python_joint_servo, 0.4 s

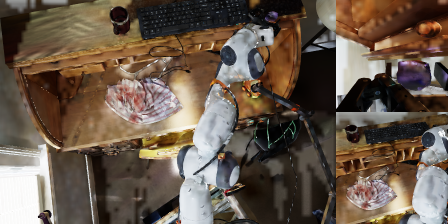R joints -23 50 -46 -64 -19 166 61, 585 -735 438, 23 -91 -34, 97 22 9, 64. Camera 291 -42 1385, 19 -12 -98, -54 -84 0
arm.servo_j([-0.393, 0.865, -0.805, -1.121, -0.333, 2.895, 1.062])
arm.gripper.move(0.064)

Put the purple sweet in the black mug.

arm.servo_j([-0.300, 0.824, -0.888, -1.243, -0.344, 2.941, 1.104])
arm.gripper.move(0.023)
